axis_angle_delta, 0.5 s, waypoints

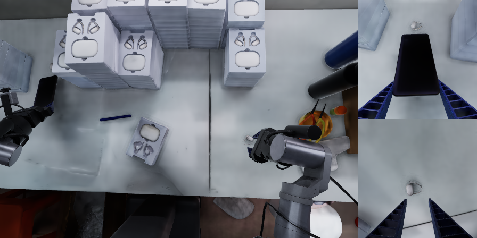R 334 -444 54, 7 9 -99, -91 42 -2, 43. L 473 381 100, 64 13 -76, 19 -98 0, 78. Camera 328 -237 868, 12 9 -99, 2 -100 -9

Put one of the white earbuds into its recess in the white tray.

right position: 0.2 -1.3 -0.8; rotation: 0.23 0.07 -0.97 8.8; gripper: 4.2
left position: 0.0 0.1 0.0; rotation: 0.91 -0.22 -0.36 0.2; gripper: 3.8
